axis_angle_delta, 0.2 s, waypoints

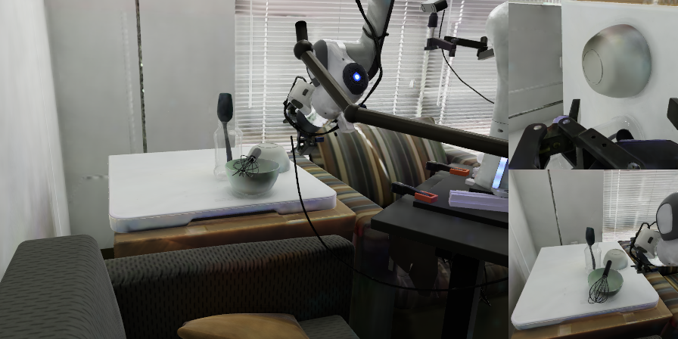R 565 28 130, 75 -36 -55, -50 24 -83, 88. Camera -153 1066 405, 61 -74 -28, -77 -63 1

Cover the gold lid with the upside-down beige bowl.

done
